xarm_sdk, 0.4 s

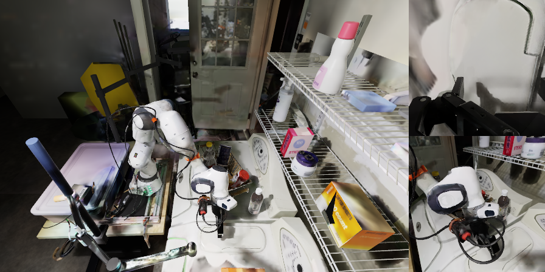R 423 -392 26, -1 -44 -90, 2 90 -44, 84. Camera 333 -837 1004, 3 78 -63, 100 -4 0
arm.set_servo_cartesian([423.1, -392.4, 26.4, -153.9, 0.0, 178.5])
arm.set_gripper_position(850)

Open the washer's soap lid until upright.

arm.set_servo_cartesian([421.4, -399.5, 23.8, -152.6, -0.4, 178.0])
arm.set_gripper_position(845)
